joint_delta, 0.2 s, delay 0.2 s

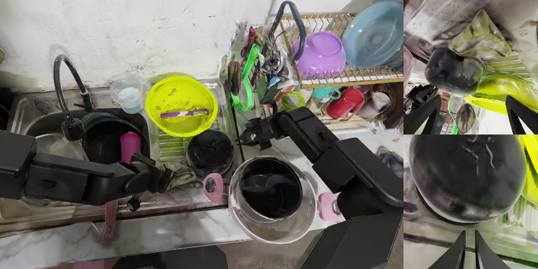R joints -54 52 67 -70 16 60 -36, 453 -301 48, 8 65 -76, 93 24 30, 10. L joints 82 -19 -115 115 -60 -44 0, 369 -44 103, 34 -55 -76, 62 74 -26, 76. Camera 119 -74 823, 43 -12 -89, -14 -99 7

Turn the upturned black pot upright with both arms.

R480488534521547487442490 L514558432379329645608507
